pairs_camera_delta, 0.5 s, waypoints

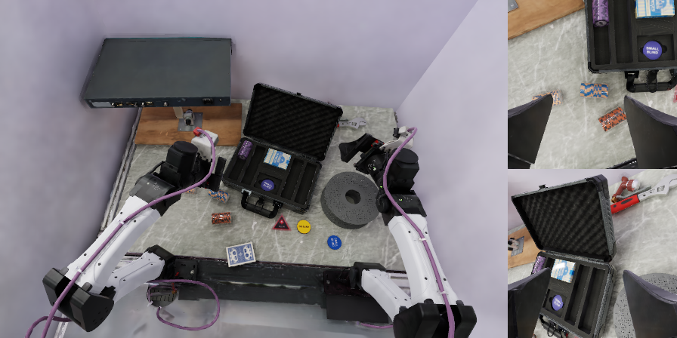R 305 -57 816, -10 -69 72, 87 30 40, 87. L -141 5 821, 32 -32 89, 91 38 -19, 87. Camera 956, 2 -46 -89

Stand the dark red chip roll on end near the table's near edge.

L: position x=+25 y=+44 z=+11 rotation rx=+5.7 ry=+14.2 rz=+20.5 grip=-11
